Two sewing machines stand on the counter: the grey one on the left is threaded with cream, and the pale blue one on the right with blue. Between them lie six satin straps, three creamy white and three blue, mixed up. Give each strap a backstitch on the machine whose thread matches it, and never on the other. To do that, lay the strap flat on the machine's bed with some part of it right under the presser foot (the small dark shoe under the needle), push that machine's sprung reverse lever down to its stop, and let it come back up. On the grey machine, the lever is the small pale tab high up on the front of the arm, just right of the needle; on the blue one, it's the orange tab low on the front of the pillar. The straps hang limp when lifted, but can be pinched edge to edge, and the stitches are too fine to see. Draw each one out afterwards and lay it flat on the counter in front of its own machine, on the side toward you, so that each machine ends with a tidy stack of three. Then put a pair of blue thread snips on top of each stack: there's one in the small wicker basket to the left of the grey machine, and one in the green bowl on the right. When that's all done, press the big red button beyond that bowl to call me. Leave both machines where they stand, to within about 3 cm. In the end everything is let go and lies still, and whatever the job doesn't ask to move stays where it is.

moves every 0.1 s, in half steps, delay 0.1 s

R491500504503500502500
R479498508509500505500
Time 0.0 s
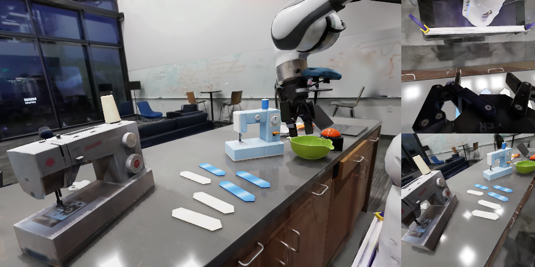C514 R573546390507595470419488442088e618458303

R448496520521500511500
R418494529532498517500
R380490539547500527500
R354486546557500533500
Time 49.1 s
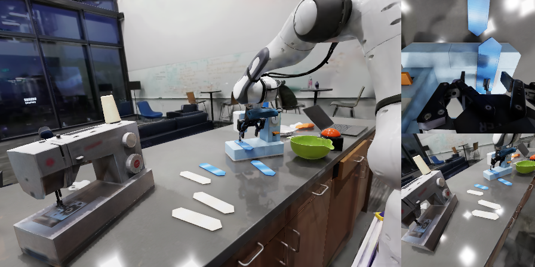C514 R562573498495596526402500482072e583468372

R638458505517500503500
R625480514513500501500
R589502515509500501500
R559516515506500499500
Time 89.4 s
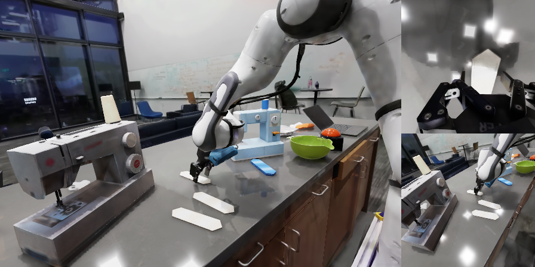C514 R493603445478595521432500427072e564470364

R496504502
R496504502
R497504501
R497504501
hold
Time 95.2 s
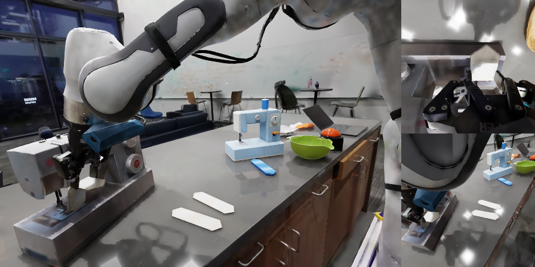C514 R422558362468594513462500407049e556464340

R516588489
R523584489
R526578488
R509562496500500507490
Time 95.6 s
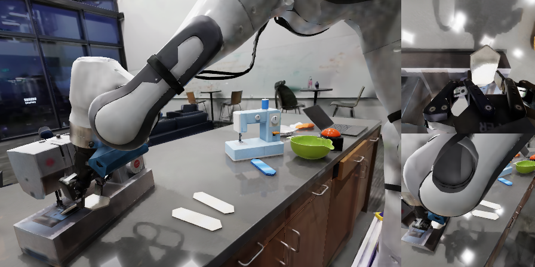C514 R424571361469594513462501407049e553467341

R493548503500500507490
R468530513500500507490
R448520520
R436512524
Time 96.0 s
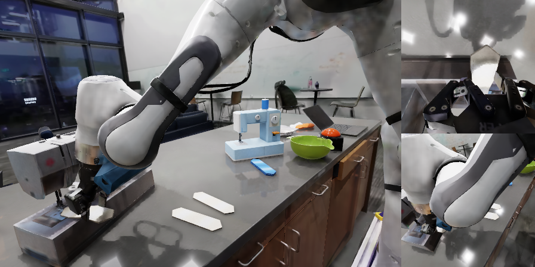C514 R424579362469594514462501408049e550469342

R430510525
R440510522
R449510518
R465506511
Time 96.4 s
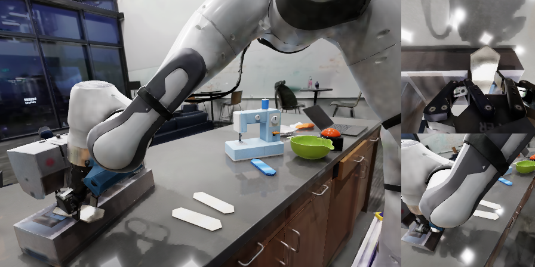C514 R416580365467593514461499408049e545474344

R479502508
R488498504
R495496504
R498496503
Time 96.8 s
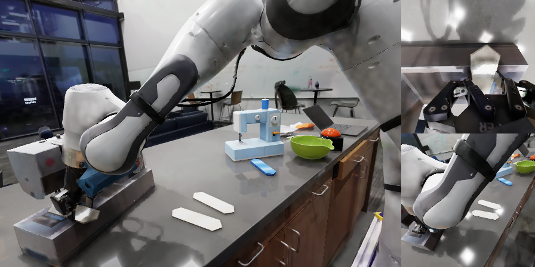C514 R412581366466593513461499408049e542476345

hold
hold
hold
hold
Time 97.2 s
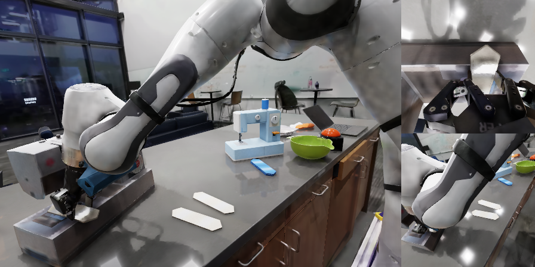C514 R412581366466593514462500408049e542477345

hold
hold
hold
R501500498498500499523
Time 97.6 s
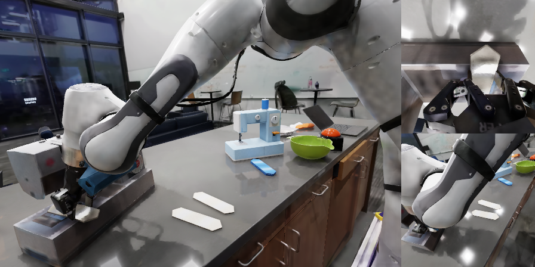C514 R412581366466593514462500407049e542477345

R501498498498500499523
R501496498498500499523
R501494498498500499516
R506486494498500499506
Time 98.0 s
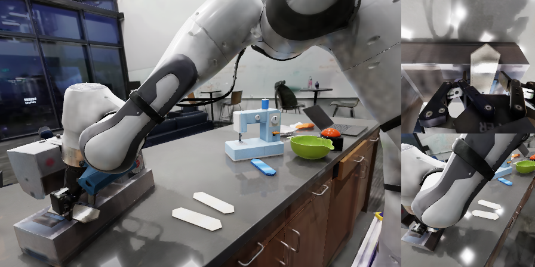C514 R412581366467593514462500407069e542476345

R511478493
R525448487
R538420484
R544376482
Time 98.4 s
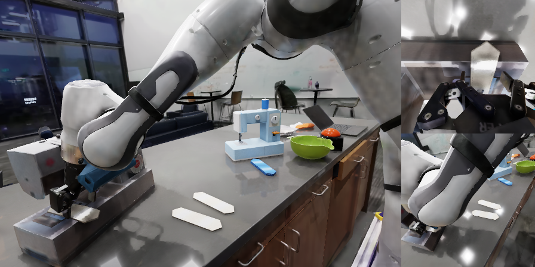C514 R412578366467593514463501407072e543475344

R548344480
R547338482
R541344487
R526380495
